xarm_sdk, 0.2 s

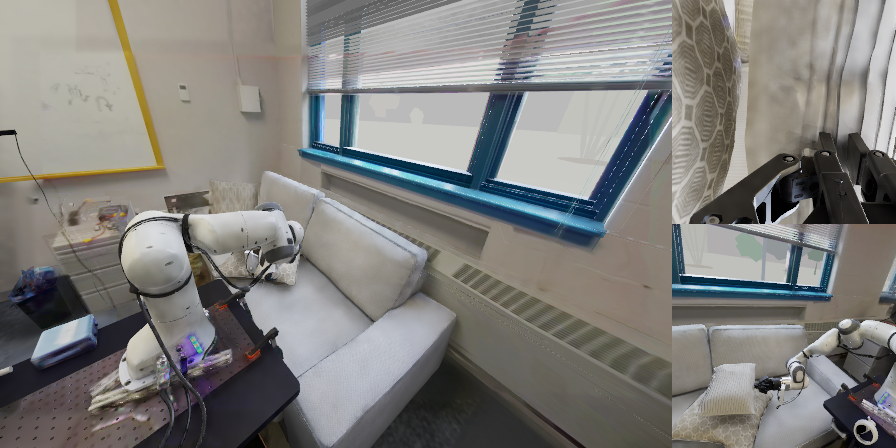R 494 546 255, 32 95 -3, 2 3 100, 14. Camera -13 -613 1000, 63 64 -44, 73 -69 4
arm.set_servo_cartesian([494.3, 545.9, 255.4, 91.8, -0.8, 161.2])
arm.set_gripper_position(139)

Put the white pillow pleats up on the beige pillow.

arm.set_servo_cartesian([495.5, 567.0, 232.8, 89.3, -0.2, 160.3])
arm.set_gripper_position(0)
